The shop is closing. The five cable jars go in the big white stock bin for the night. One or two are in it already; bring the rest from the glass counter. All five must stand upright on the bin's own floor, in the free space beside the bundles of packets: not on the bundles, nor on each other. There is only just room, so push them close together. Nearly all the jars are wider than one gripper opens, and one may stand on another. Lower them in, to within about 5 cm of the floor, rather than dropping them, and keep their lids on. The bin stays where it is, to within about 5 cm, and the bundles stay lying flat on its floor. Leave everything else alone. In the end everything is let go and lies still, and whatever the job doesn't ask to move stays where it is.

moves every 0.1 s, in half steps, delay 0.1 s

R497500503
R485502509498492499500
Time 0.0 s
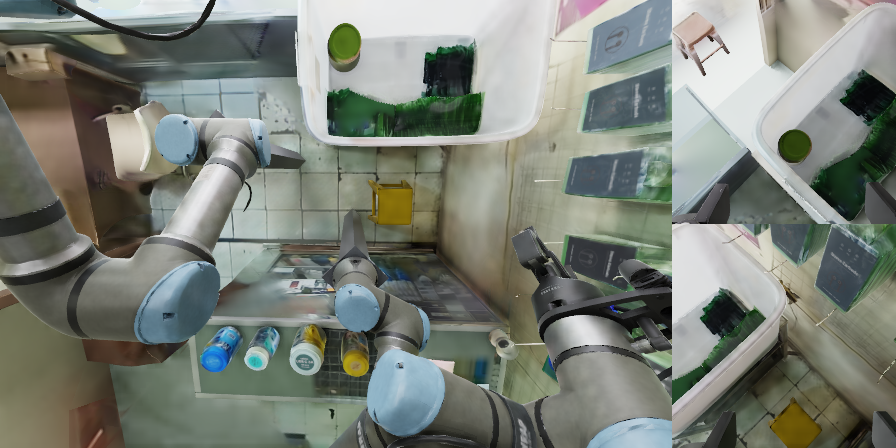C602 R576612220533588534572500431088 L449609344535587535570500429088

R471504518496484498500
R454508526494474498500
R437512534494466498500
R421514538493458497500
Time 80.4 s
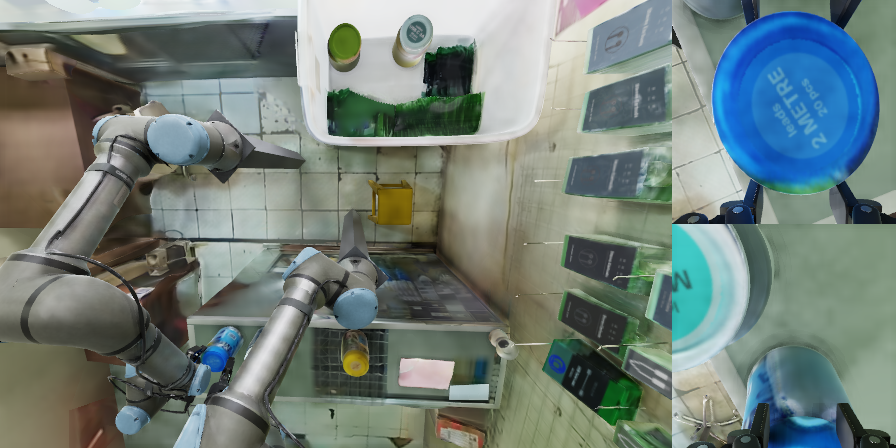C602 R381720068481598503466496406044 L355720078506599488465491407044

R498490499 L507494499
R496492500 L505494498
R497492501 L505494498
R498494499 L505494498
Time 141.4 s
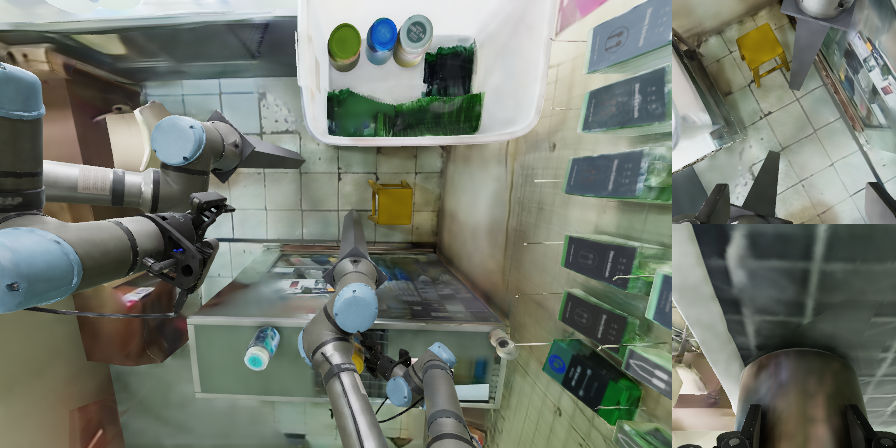C602 R505739076433574499502501400057 L431631222518598491454500411087

R467500501
R466500498
R466498498
R468500499
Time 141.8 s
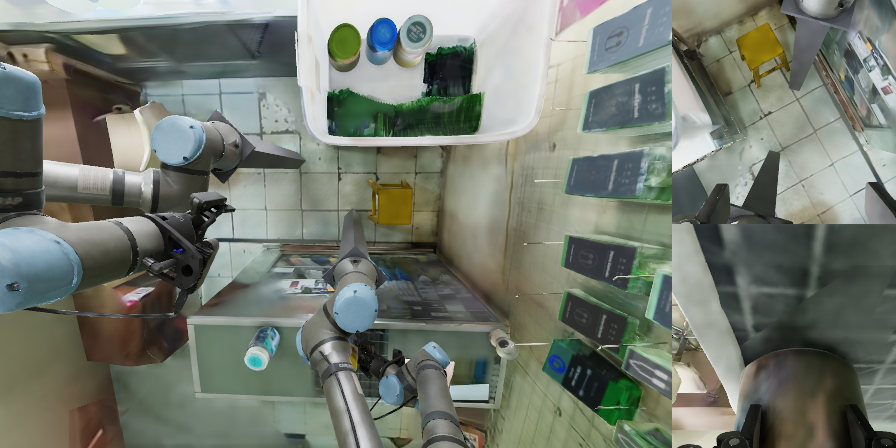C602 R499739076433574499502501400057 L431631222518598491454500411087

R467500501
R468500499
R465500500
R466500498
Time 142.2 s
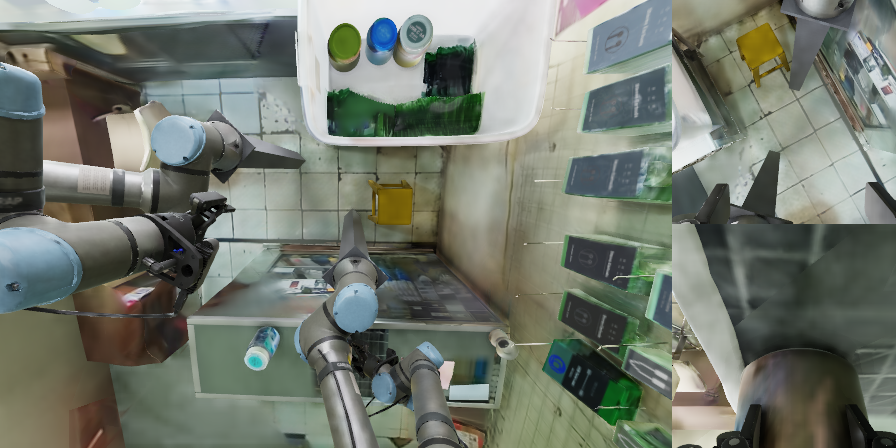C602 R493740075433574499502501400057 L431631222518598491454500411087

R466500498
R468498499
R467500501
R467500501
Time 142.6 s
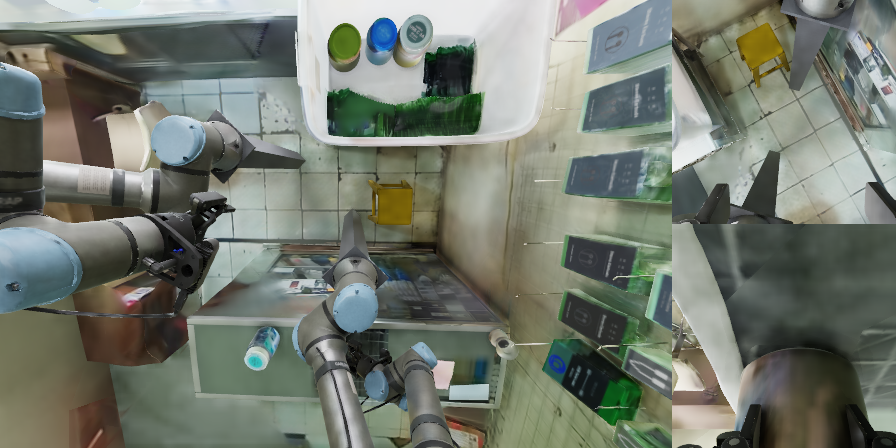C602 R487739075433574499502501400057 L431631222518598491454500411087

R466500498
R465500500
R465500500
R466500503
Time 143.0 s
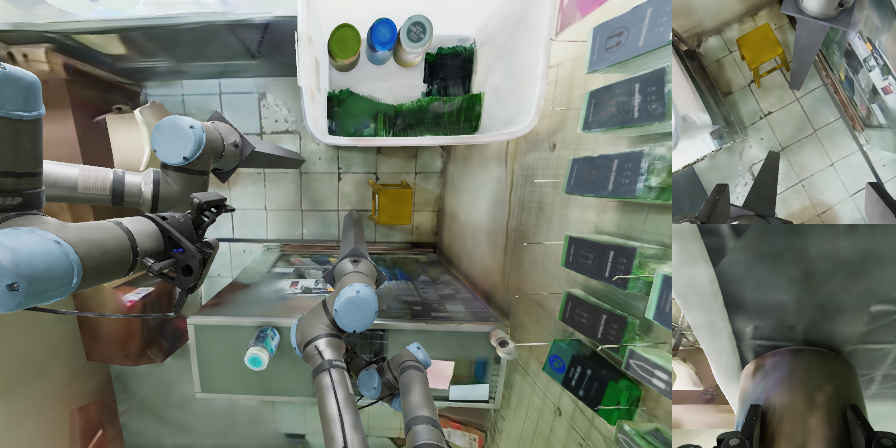C602 R481739075433575499502500400057 L431631222518598491454500411087

R467500501
R467502501
R465502500
R464502502
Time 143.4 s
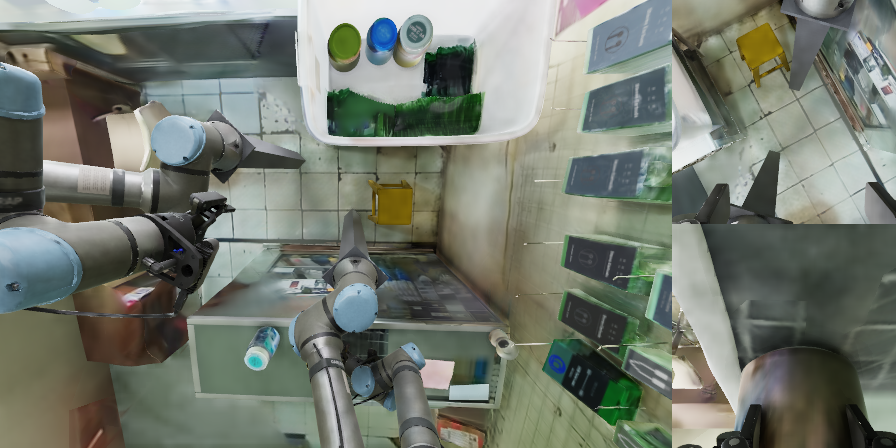C602 R475739075433575499502500400057 L431631222518598491454500411087

R465500500
R467500501
R465500500
R464502502
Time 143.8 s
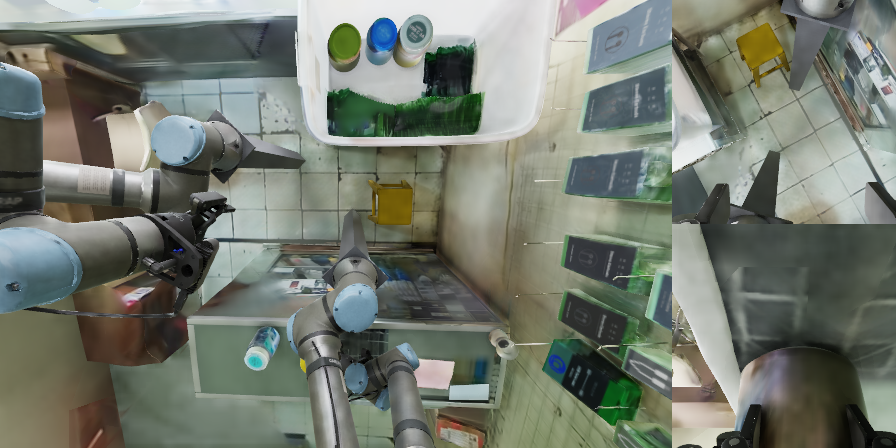C602 R470739075433575499502500400057 L431631222518598491454500411087

R465502500
R484496502
R499488502
R514470502
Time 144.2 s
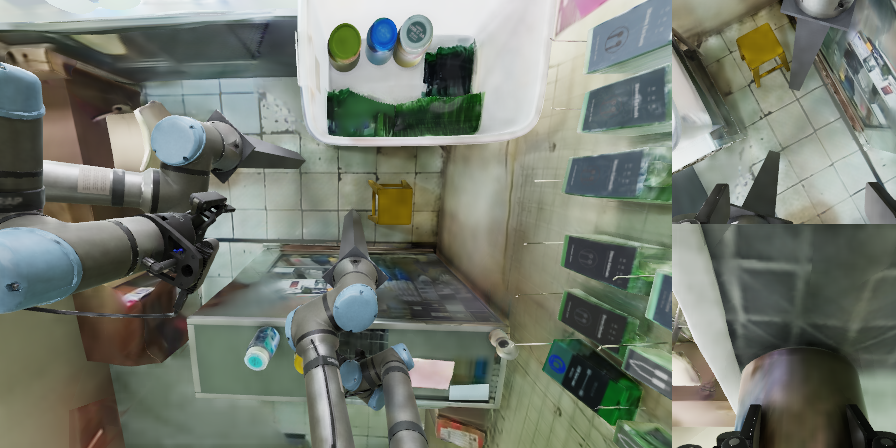C602 R465739075433574499502501400057 L431631222518598491454500411087

R517456501
R513418499498500499513
R507390499498500499513
R502388494497508486520
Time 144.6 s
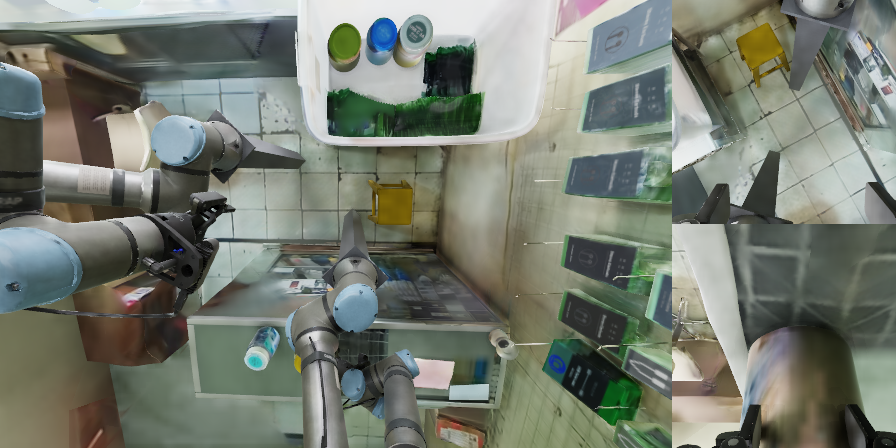C602 R467729075433574499502501400064 L431631222518598491454500411087

R501406492499514473509
R498434490500518461511
R498450490498518460500
R498464490498520460506
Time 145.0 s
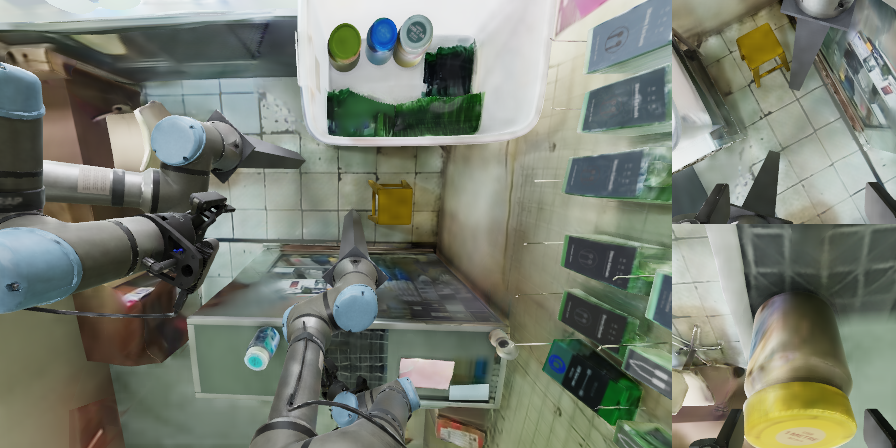C602 R467712074447585503494500400080 L431631222518598491454500411087

R500466489496520463500
R500466491495518465505
R500468491495516467500
R499476493495512476500
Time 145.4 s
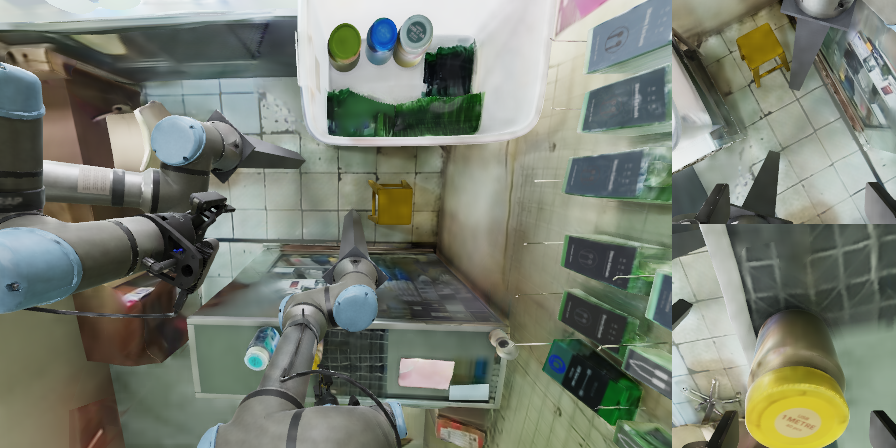C602 R467706072468595506482500402086 L431631222518598491454500411087

R501484494496508483500
R499494497499502493500
R499496497
hold
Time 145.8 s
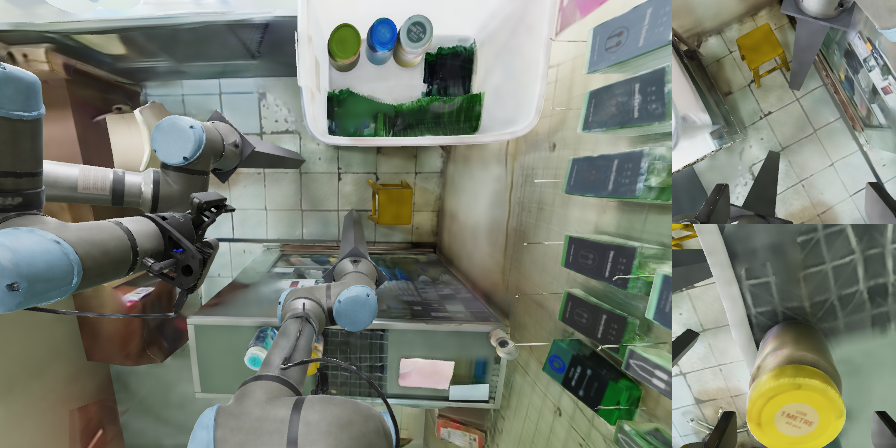C602 R467704071478597506477501403087 L431631222518598491454500411087

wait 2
L502500494
L510502482
L519504462
L526508439503502503500
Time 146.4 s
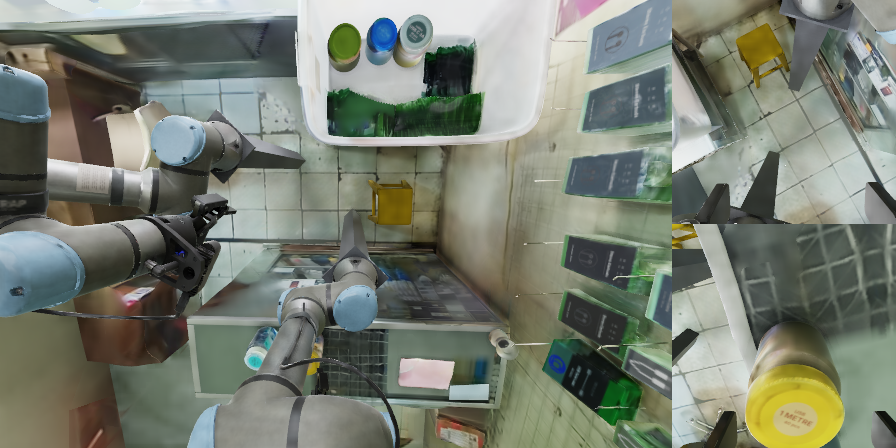C602 R467703071478597506477501403087 L432631220518598491454500411087

L528516416504502506500
L523526390504502506500
L510540365505502504500
L491552344506502502500
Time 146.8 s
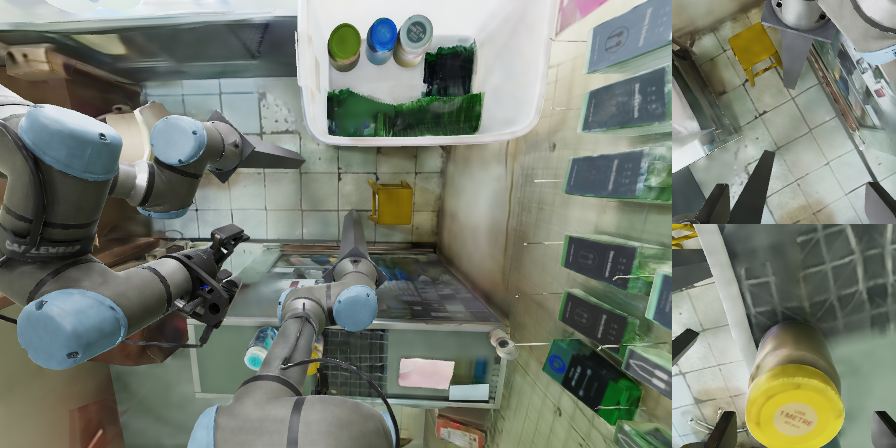C602 R467704071478597506477501403087 L437635204515599493453500412087

L466566331506502501500
L439576328504502500500
L415586333505502498500
L400588348505502498500
